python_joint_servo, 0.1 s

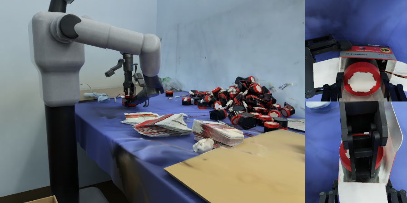R joints 77 19 -122 -73 73 -15 25, 400 121 21, -1 90 -44, 100 1 0, 58. L joints -110 34 128 -98 1 -26 -59, 397 151 67, 1 0 -100, -7 100 0, 51. Camera -222 -1248 314, 48 86 -18, 87 -48 0
right.servo_j([1.344, 0.335, -2.127, -1.281, 1.269, -0.255, 0.438])
right.gripper.move(0.058)
left.servo_j([-1.911, 0.592, 2.230, -1.716, 0.019, -0.459, -1.038])
left.gripper.move(0.051)

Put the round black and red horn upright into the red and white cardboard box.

right.gripper.move(0.051)
left.servo_j([-1.901, 0.576, 2.230, -1.696, 0.008, -0.469, -1.042])
left.gripper.move(0.010)
